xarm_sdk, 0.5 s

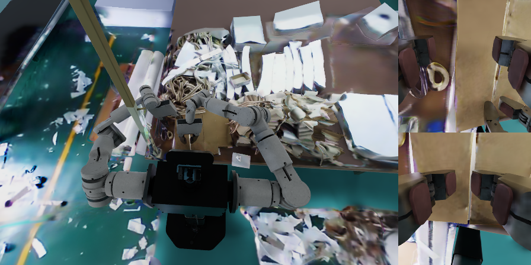R 433 77 44, -1 8 -100, 14 -99 -8, 35. L 574 186 54, 10 -25 -96, 11 -96 27, 102. Camera -199 -45 1393, 46 3 -88, 6 -100 0
right.set_servo_cartesian([432.7, 77.4, 43.7, -175.2, -0.2, 7.9])
right.set_gripper_position(295)
left.set_servo_cartesian([574.2, 185.6, 54.0, 164.6, -3.9, 7.7])
left.set_gripper_position(850)

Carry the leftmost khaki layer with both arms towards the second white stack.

right.set_servo_cartesian([431.6, 75.9, 41.4, -175.3, 0.2, 7.9])
right.set_gripper_position(289)
left.set_servo_cartesian([575.4, 183.9, 45.7, 164.4, -4.0, 8.3])
left.set_gripper_position(555)
